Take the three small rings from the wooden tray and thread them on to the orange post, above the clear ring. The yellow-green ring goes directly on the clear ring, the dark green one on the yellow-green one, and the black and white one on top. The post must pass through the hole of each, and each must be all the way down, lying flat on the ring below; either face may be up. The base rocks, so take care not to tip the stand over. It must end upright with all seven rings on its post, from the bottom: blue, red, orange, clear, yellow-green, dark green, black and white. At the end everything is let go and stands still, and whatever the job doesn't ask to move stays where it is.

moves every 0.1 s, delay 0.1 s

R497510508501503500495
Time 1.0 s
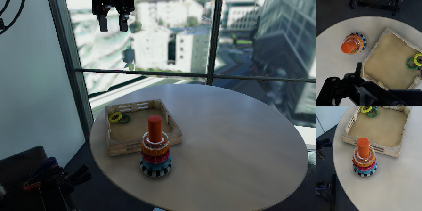C529 R473518383498599485426509567087e393440305

R493521516502506501495
R489532525502510501500
R486539530503512501500
R486541531503513501500
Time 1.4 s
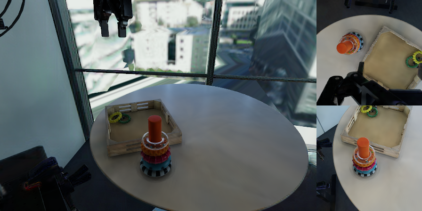C529 R471523387497599486430508571082e395440306

R486541531503513501500
R486539530504514502500
R486538530504514502500
R486538529504514502500
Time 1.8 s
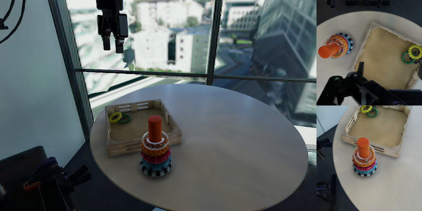C529 R468535397495599489438506579082e399441311

R486538530504514501500
R486538530503514501500
R486539530503514501500
R485539530503514502500
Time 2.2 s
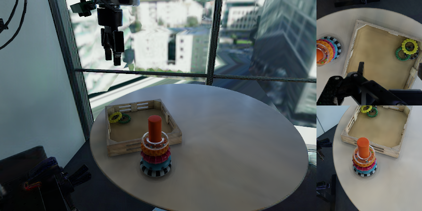C529 R464546405493600493449503586082e403442316

R486539529504513502500
R486539529504514502500
R486540528504514502500
R486540528503514502500
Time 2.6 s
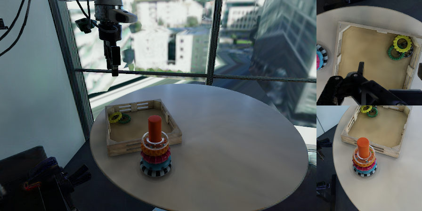C529 R461557414491600497459499591082e408444322

R487541527503514502500
R487542526503514502500
R488542526503514502500
R488543524503514502500
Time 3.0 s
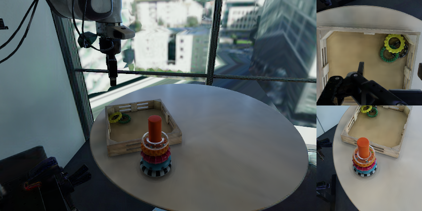C529 R457570422490600501471496596082e413447329

R489544523503514502500
R489544522503514502500
R491544519503513502500
R493541515503512502500
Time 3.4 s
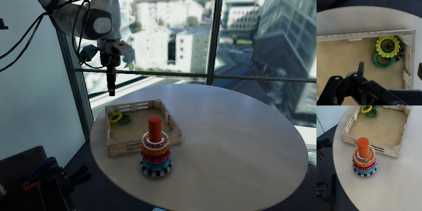C529 R454583428490599505483493598082e418451336

R495535512503511502500
R496529509502510502500
R497522507502508501500
R499518505501506501500
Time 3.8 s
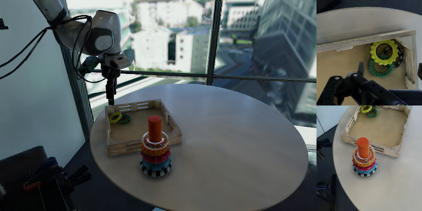C529 R452593432489599508492491599082e422455342

R499514503501505500500
R500512502500504500500
R500511502500503500500
R500511501
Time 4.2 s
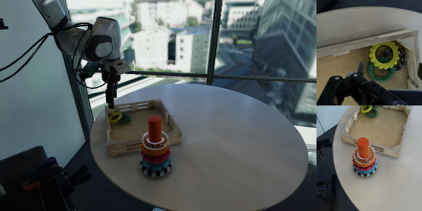C529 R452598432489599509495490599082e423457344

R501511502
R501510502
R502507502
R502505502
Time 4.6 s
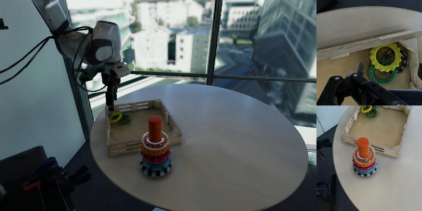C529 R452601432489599509495490599082e424459345

R502502502
R502501502
R502501502
R502501502
R501501502
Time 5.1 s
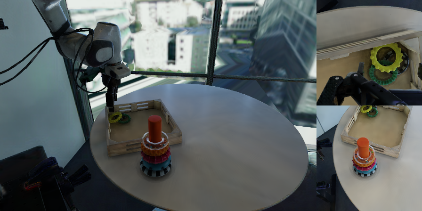C529 R452601432489599510495490599082e424459346

R500501502
hold
hold
hold
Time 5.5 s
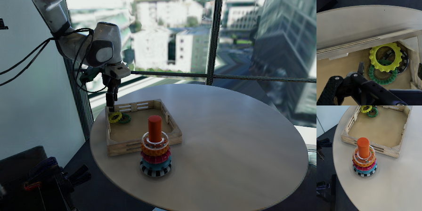C529 R452602433489599509496490599082e424459346

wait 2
R500510500502498501500
R500521501503496501500
R500529501503496501500
R499532501502496501500
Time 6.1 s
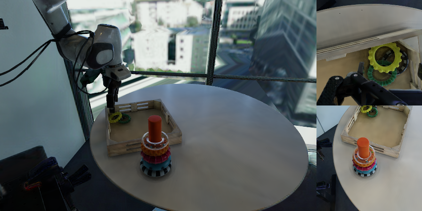C529 R452604433489599511496489599082e425461347

R500529502501497501500
R501518503
R501513504
R502510503
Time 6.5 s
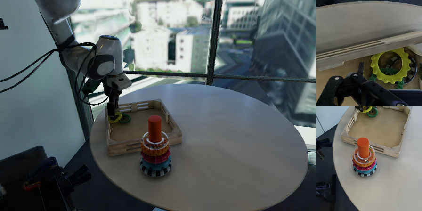C529 R452613433488599511496488599082e428465351

R501510502
R501510502
R501510502
R501510502
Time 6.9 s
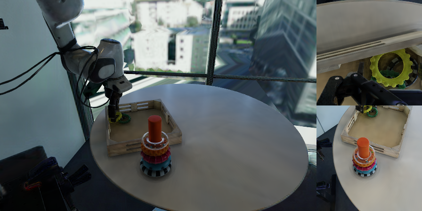C529 R452616434488599512496488599082e429467353

R501510502500497499500
R501508501500497499500
R501505501500497499500
R501502500500497499500
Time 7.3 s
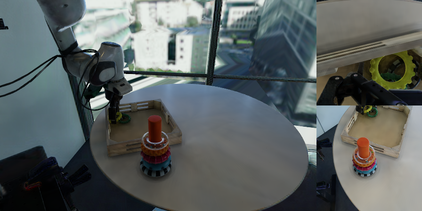C529 R452618435488599512496488599082e430469354

hold
hold
hold
hold
hold
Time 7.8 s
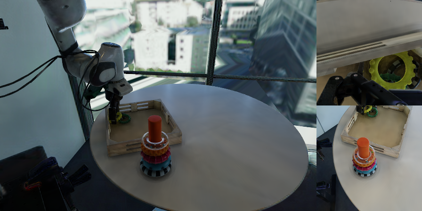C529 R452619435488599512495488599082e430469354

hold
hold
hold
hold
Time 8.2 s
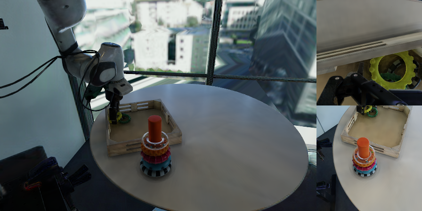C529 R452619435489599512493488599082e430469354

R500500500500500500460
R500500500500500500460
R500500500500500500460
R500500500500500500460
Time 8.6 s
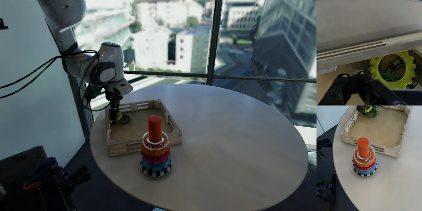C529 R452619435489599511493488599067e430469354

R500500500500500500460
R500500500500500500460
R500500500500500500460
hold
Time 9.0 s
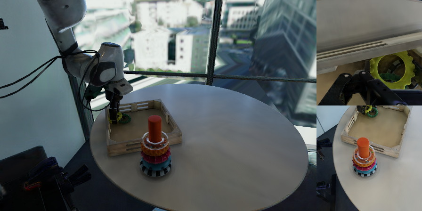C529 R452618435489599512493488599065e430469354

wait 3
R501486499
R502472499
R503450498
R502431495
R505420485497501505490
R506416475496501508490
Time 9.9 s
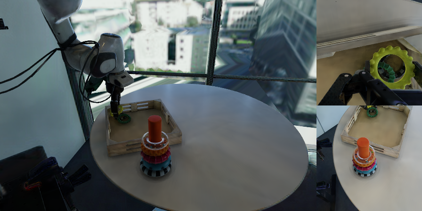C529 R454608437490599512492487599065e427464350

R514427459495501510490
R520440447495501511490
R521457444496500510490
R517470446497500509490
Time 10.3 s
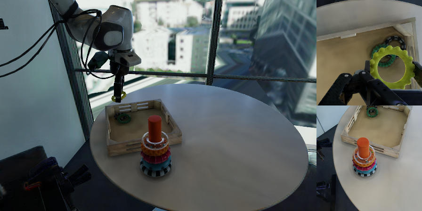C529 R462587428483598508494491599065e424455339

R513478450497500509490
R504485465498500507490
R504484466498500507490
R506482464498501507490
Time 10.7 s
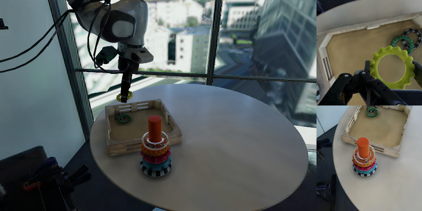C529 R469582416477597505494494600065e424451332

R510479459498501508490
R507481468499501506490
R509479468500501507490
R509479467499500507490
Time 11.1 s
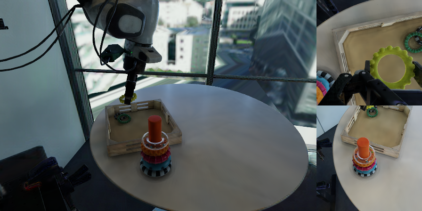C529 R474579406473596502495497600065e424450329

R512477463499500508490
R509480472500501506490
R511479472500501507490
R511479470499500507490
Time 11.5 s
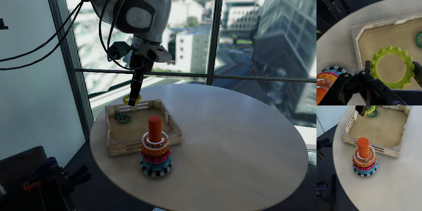C529 R479575396469595500495498600065e424449326

R515477466499500508490
R511481474499500506490
R514483472499500506490
R515485469498500506490
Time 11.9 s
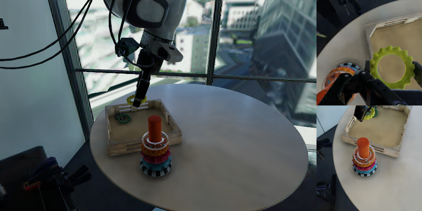C529 R485571387464593499496500600065e425449324

R518485463498500507490
R515488472499500506490
R516493472499500505490
R516497474499499504490
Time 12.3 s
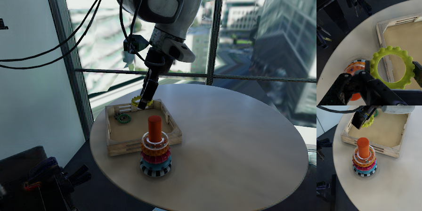C529 R490568377460592498497501600065e427449322

R515500475499499504490
R515500477499499504490
R512500481499499504490
R510500485499499504490
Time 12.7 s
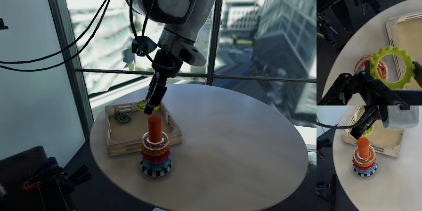C529 R495568369458591497496502600065e429450321

R508500488500499503490
R507500490
R506500491
R505500491
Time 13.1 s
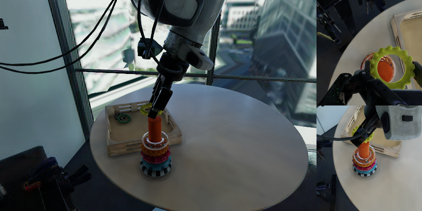C529 R497569366458590496496502600065e431450320

R505500492
R505500492
R504499494
R502498496
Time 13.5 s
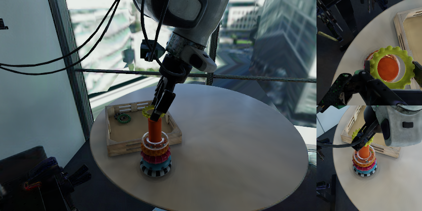C529 R499569363457590496496502600065e431451320

R501498498
R500498499
R500498499
R500498499
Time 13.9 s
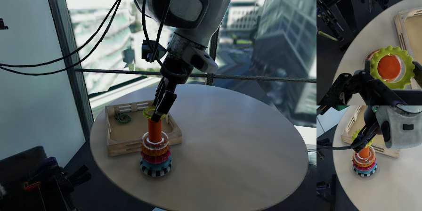C529 R499570363457590496496502600065e432451320

R500498499
hold
hold
hold
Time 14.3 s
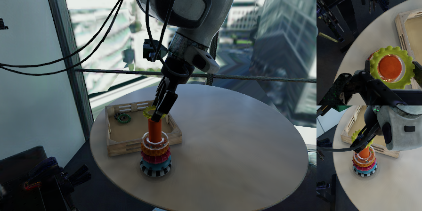C529 R499569362456590496496502600065e432451320

hold
hold
hold
hold
